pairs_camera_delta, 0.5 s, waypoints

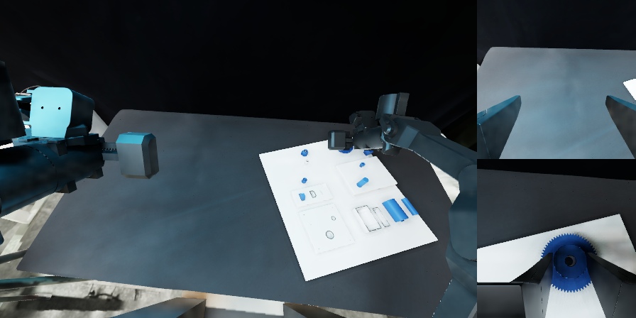R 375 -57 638, 0 -1 100, 100 1 0, 29. L -206 -29 328, 6 -30 95, 100 5 -4, 85. Camera 541, 0 -55 -84

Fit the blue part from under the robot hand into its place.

R: position x=-56 y=+0 z=-52 rotation rx=+0.1 ry=-2.1 rz=-3.4 grip=-10 | L: position x=+0 y=+0 z=+0 rotation rx=+0.0 ry=+0.0 rz=+0.0 grip=+1
